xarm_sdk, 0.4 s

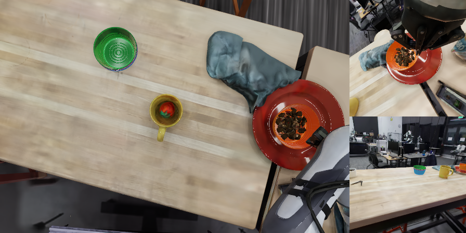R 445 -496 83, 18 17 -97, -66 -71 -25, 2. Camera 455 -133 823, 5 0 -100, 5 -100 0
arm.set_servo_cartesian([445.1, -496.3, 82.7, -165.5, -1.1, -42.9])
arm.set_gripper_position(20)

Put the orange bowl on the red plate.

arm.set_servo_cartesian([453.9, -527.8, 59.6, -166.4, 0.0, -41.5])
arm.set_gripper_position(0)
